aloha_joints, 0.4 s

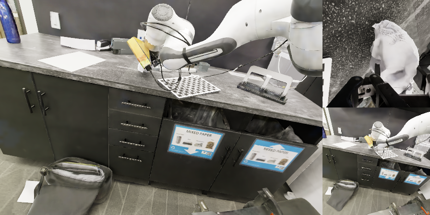R joints -16 60 49 -73 -97 141 128, 864 219 99, 73 -6 -68, 60 54 59, 53. Camera 28 361 347, 81 -25 -53, -19 -97 17
[-0.281, 1.048, 0.862, -1.281, -1.687, 2.457, 2.228, 0.60]

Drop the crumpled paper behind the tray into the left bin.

[-0.280, 0.984, 0.836, -1.333, -1.652, 2.449, 2.245, 0.15]
